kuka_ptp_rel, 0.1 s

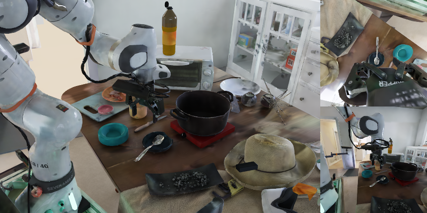R joints 11 -26 -18 -160 -10 135 -10, 355 -32 178, -1 0 -100, -21 98 0, 89. Camera -273 -697 763, 63 59 -50, 68 -73 0

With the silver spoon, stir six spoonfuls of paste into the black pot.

PTP_REL {A1 0.00, A2 0.10, A3 0.02, A4 0.02, A5 0.04, A6 0.07, A7 -0.02}
